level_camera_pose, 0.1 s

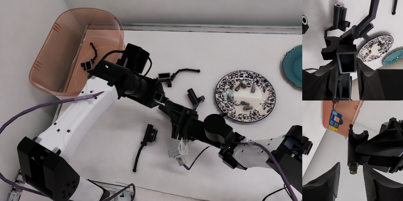R -55 711 302, -86 16 48, -30 -92 -24, 38. L -93 690 330, 17 95 26, 46 -31 83, 28. Camera 876, -15 90 42, 99 16 0
R486678326414516548470408476038 L477673333517595526546469583028

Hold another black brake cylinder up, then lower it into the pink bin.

R487677326415514550470408475038 L477673333515595528545468583000
